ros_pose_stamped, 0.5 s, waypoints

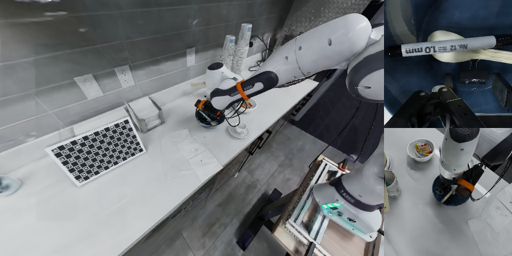R 663 94 24, 2 -17 -99, 97 23 -2, 51. Camera 274 599 601, 51 -43 -74, -63 -78 1
pose: {position: {x: 0.6632, y: 0.0943, z: 0.0237}, orientation: {x: 0.620, y: 0.780, z: -0.059, w: 0.063}}
gripper: {position: 0.0509}

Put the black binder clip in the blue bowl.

pose: {position: {x: 0.6647, y: 0.0993, z: 0.0872}, orientation: {x: 0.620, y: 0.779, z: -0.055, w: 0.068}}
gripper: {position: 0.0501}
